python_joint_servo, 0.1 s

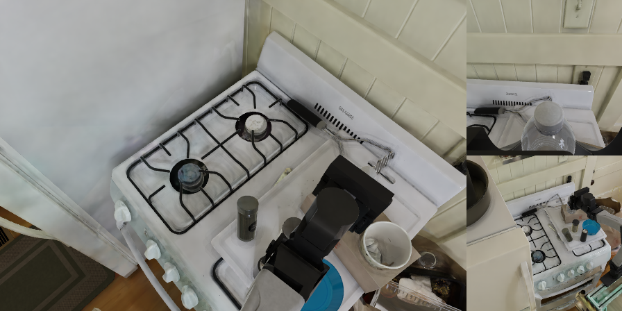R joints -3 88 63 10 5 1, 481 -35 217, 96 -13 -24, -13 -99 0, 52. Camera 148 9 815, 38 27 -88, 58 -82 1
arm.servo_j([-0.044, 1.530, 1.104, 0.180, 0.086, 0.023])
arm.gripper.move(0.052)

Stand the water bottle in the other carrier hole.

arm.servo_j([-0.042, 1.546, 1.063, 0.231, 0.088, 0.025])
arm.gripper.move(0.011)
